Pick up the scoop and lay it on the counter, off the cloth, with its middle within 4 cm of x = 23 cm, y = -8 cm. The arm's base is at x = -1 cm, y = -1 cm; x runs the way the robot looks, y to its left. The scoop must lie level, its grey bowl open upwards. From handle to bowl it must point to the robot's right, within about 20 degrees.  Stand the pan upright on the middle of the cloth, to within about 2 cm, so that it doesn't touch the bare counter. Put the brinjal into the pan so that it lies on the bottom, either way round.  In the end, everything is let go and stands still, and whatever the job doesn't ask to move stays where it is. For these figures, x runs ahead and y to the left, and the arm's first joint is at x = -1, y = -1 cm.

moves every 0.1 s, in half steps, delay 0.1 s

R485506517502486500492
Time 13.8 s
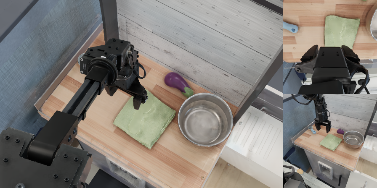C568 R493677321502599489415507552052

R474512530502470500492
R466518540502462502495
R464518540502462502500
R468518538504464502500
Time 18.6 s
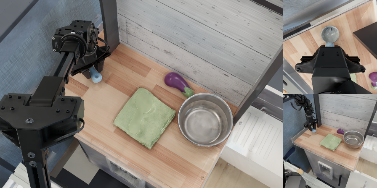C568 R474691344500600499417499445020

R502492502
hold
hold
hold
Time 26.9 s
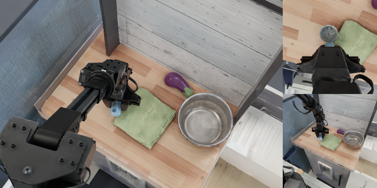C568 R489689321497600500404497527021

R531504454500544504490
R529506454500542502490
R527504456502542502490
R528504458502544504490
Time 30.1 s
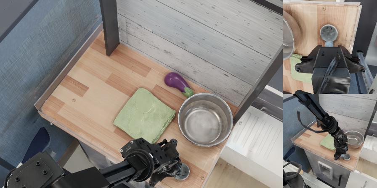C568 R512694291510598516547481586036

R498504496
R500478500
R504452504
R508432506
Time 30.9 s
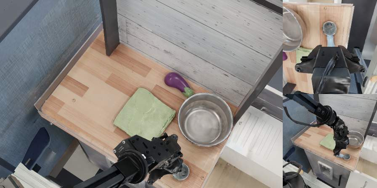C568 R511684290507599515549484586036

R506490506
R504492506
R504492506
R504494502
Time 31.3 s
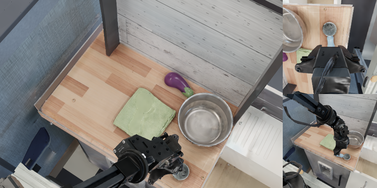C568 R511683290508599514549484586036

R504494502
R502496502
hold
hold
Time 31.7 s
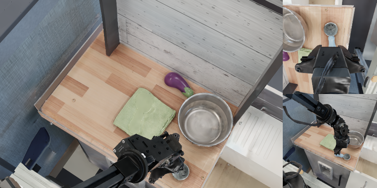C568 R512683291508599515549483585036

hold
R515496511
R532488524
R538490528
R535498522496504504500
R531502518496504504500
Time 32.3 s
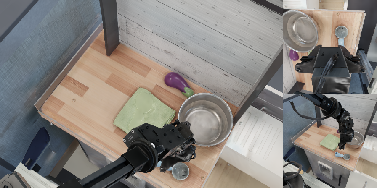C568 R518679296510598517548480585036

R531504518496504502500
R516508507496504504500
R514510505
R514510507496502504500
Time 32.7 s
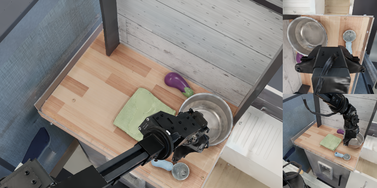C568 R523678299510598516550482585036

R514510507
R510512505496504504500
R510514505496504504500
R510514505
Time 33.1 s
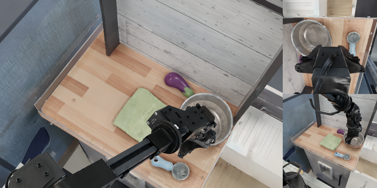C568 R526678302509598515552483584036

R506518504
R504522502
R502520498
R500514496
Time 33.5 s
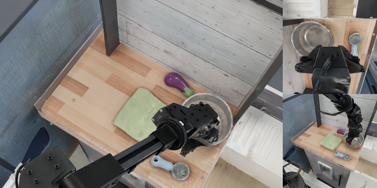C568 R527680302508599514552484584036

R500508496
R500508498
R500510498
R500508498
R500506498
R500504498
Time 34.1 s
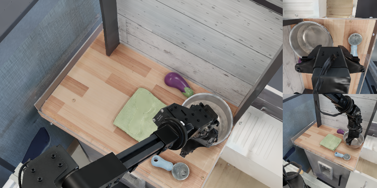C568 R527681302507599513552485584036

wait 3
R498512500
R494524500
R492528500
R490530497
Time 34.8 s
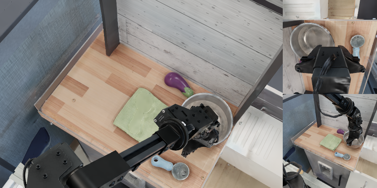C568 R528683303509599514552483584036

R492526496
R492522498
R492518498
R492514498
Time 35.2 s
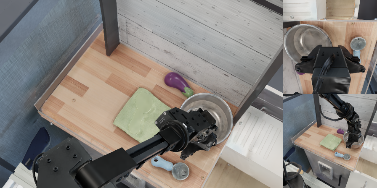C568 R528687302509599513553484583036

R494510496498502502464
R494504498498500502464
R494502498498500502479
R494504496498500502495
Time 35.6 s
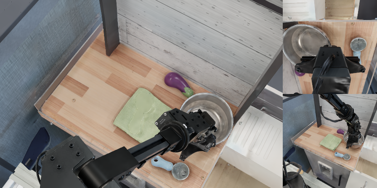C568 R528688302509599513554484583006

R494504498498500502495
R494502498498500502495
R500488500
R504476502
R504462504
R504456502
R508464506
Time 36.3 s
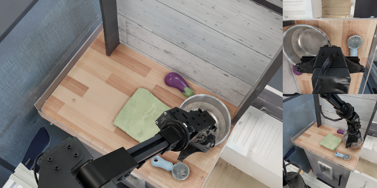C568 R526687301505599510554489583006

R511474509506500494495
R508482508504500494495
R508484506504500496495
R508484506504498496495
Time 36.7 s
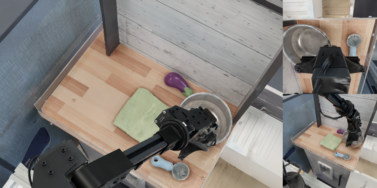C568 R526685301505599510554489583006

R508484508504498496495
R506488506
R502494502
R502496500
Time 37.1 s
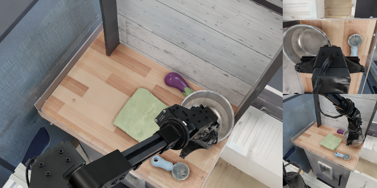C568 R527683302507599512554487583006

hold
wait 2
R488500505500484498495
R474500508500468498495
R464502506500464500495
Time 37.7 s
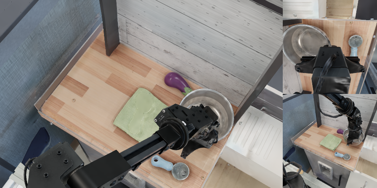C568 R527682302507599512548486587006

R456506507498464502495
R456508507498464502495
R458506507500462502495
R462508506500462502495
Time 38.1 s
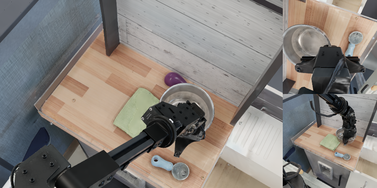C568 R520682304503599513522487597006

R466508506500464502495
R468510504498464502495
R468510502498464502495
R472510502500464502495
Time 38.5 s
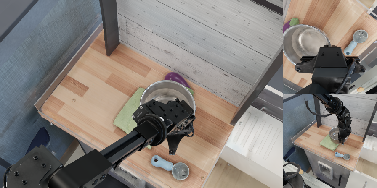C568 R514683305500599514495486599006

R474512500500466502495
R476514499498466502495
R480514499498464500495
R484516497498468502495
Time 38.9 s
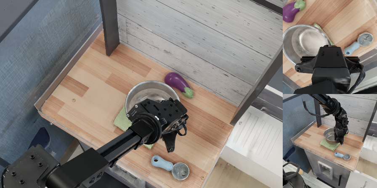C568 R511684306496599514468486594006

R486520497498474504495
R490520495496488504495
R492518494
R494516494496500502527
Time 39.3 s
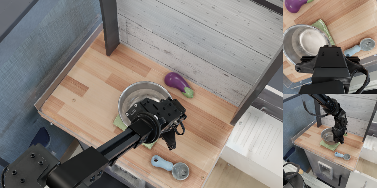C568 R510684307495599514455485588006

R494514494496500502527
R494514492496502502519
R492514492
R492514492
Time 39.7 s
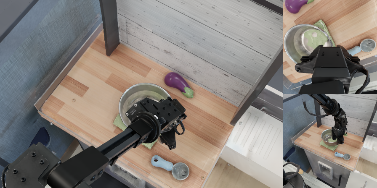C568 R510685307495599514454485588031

R494510494
R496506496
R502486500
R504468500
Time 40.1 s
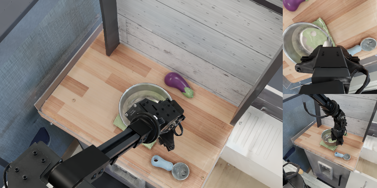C568 R509686306494599513454486588031

R504454502
R508442506
R508458508506500496500
R508478506
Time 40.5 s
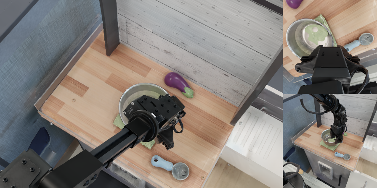C568 R508680306492599511455486588031

R506488504
R504490504
R504490506
R504490504
R504490504
R502494502
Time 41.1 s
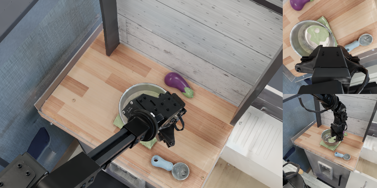C568 R508679306493599513454485588031

hold
hold
hold
R503486520502492494469
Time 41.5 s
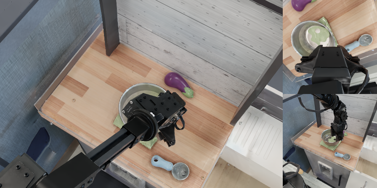C568 R508678307493599513454485588031

R504474540501484488469
R506480562503482484483
R500496574503482486500
R497508552502488492500
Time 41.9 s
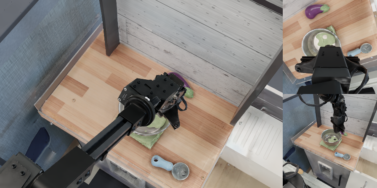C568 R511673315502599516445488583000

R495518548500488494500
R504518562501484488500
R502522570503482486500
R498526566503482488500
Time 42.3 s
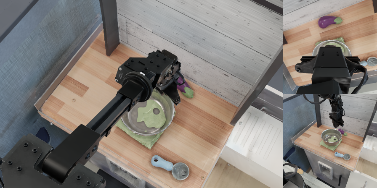C568 R511674326508598518436491576000

R500528560503482488500
R499530556503482488500
R497536546505480488500
R496536540505480488500
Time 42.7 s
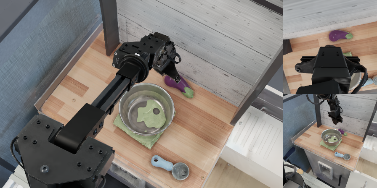C568 R512677338515596524427495568000

R497528522502488494500
R499528518502490494500
R499530518503486490500
R497530514502488494500
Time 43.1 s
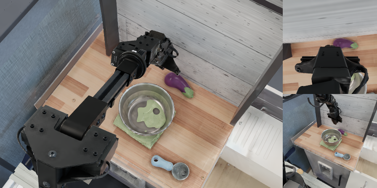C568 R513680344520593530421497562000

R494530506500494498500
R496530504
R496530502
R496526500
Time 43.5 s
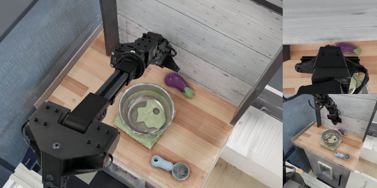C568 R513684346521592532419498558000

R498524500
R498526500
R496526500
R498520500
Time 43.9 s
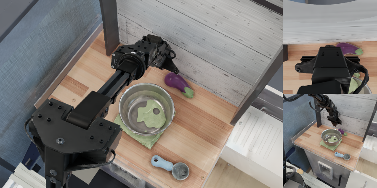C568 R513686346521592532418499557000

R498514498
R496512498
R498512498
R498510500
R498508500
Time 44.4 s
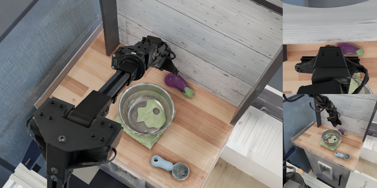C568 R513687346521593532418499557000

R498506500
hold
hold
hold
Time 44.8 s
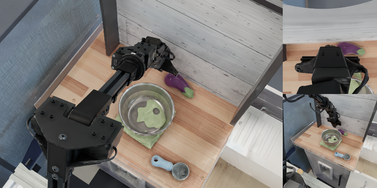C568 R512688346521593531418499557000

hold
R502516496
R504530492
R505534490
R505534488
R509524487
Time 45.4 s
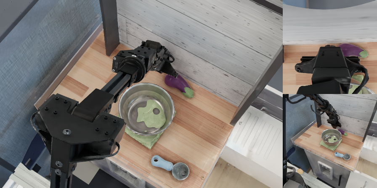C568 R513692347521592533418498557000

R511516485496500502500
R515504481494502502500
R521498477494504502500
R523498475492508506500
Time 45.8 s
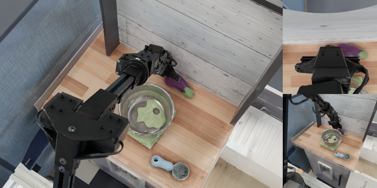C568 R514694345521592532418499557000

R525498474489514509500
R524500472489520509500
R522502473489524509500
R518504469489530511500
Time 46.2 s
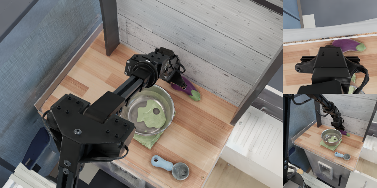C568 R518695340518596523424499565000

R518500471489532511500
R518496471491534511500
R518494471494534508500
R514496467494530508500
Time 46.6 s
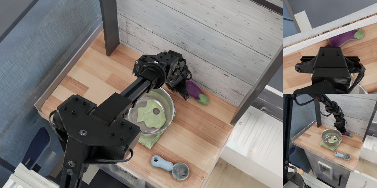C568 R520695335514598512441499581000

R514494465496528506500
R514494465498522504500
R512496463496516504500
R512492467498512504500
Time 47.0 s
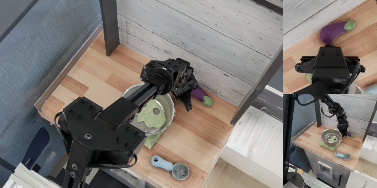C568 R523696329512599507455499589000

R512492471500510502500
R509484477
R503476486
R506464496500500500540
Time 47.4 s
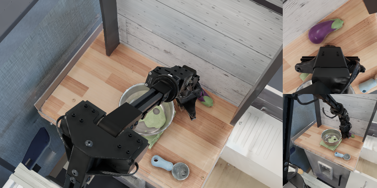C568 R525695325512599505460500592000

R510458499500496500540
R524464505504484496540
R535468510508476494521
R526478504506484496508
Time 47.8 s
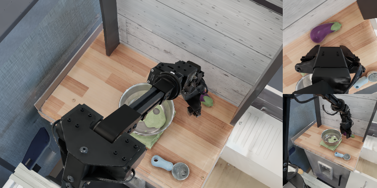C568 R527690325512599506453501588047

R522490501504486496500
R522496503504484496500
R522498503504486496500
R520498503504488498500
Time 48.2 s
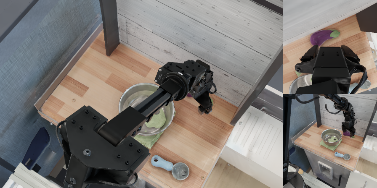C568 R531688325514599509443501582051

R514500501502492500500
R514504499502492498500
R516504501504488498500
R516506503504488498500
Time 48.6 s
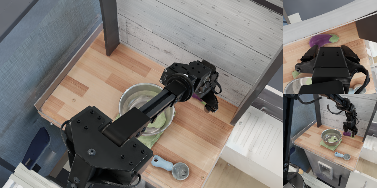C568 R533689326515598512437500577051

R512504501
R506500500
hold
hold
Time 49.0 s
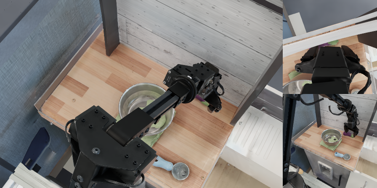C568 R535690326516598513434500575051

hold
hold
hold
hold
hold
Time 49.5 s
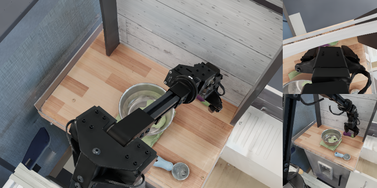C568 R535689326515598514434500575051

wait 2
R487494509500510500500
R473488520502518498500
R464492528504524496500
R456498533502524496500
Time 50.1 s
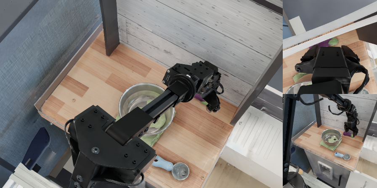C568 R534689327517598513443499582051

R462508526502516496500
R469518516500508498500
R480526505
R488530499
